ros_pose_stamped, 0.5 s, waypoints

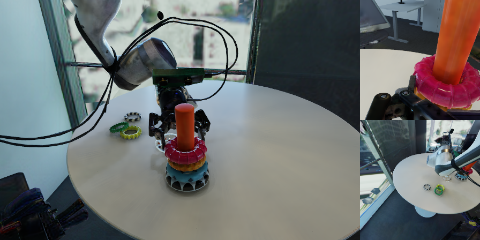R 509 -68 90, -45 -85 -26, -89 46 2, 88. Camera 205 -433 414, 55 68 -48, 78 -63 0
pose: {position: {x: 0.5090, y: -0.0681, z: 0.0899}, orientation: {x: 0.418, y: -0.674, z: 0.308, w: 0.526}}
gripper: {position: 0.0880}

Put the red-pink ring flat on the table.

pose: {position: {x: 0.5129, y: -0.0694, z: 0.0901}, orientation: {x: 0.415, y: -0.676, z: 0.320, w: 0.518}}
gripper: {position: 0.0481}
